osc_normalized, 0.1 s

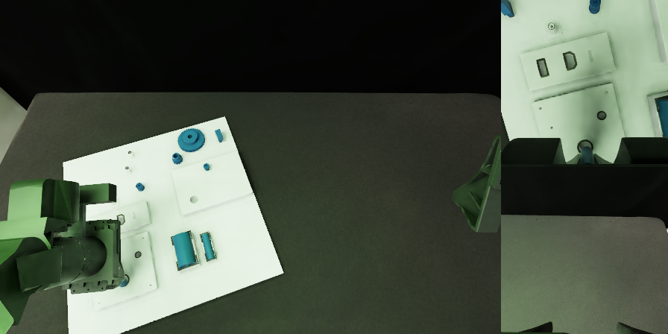R 336 -253 232, 73 -1 -68, -1 -100 1, 74. L 263 276 51, 28 3 -96, 10 -99 0, 13. Camera 201 32 567, 47 3 -88, 1 -100 -2

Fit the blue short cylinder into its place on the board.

[0.000, 0.000, 0.000, 0.000, 0.000, 0.000, -1.00, 0.001, -0.001, -0.005, 0.000, 0.000, 0.000, 1.00]
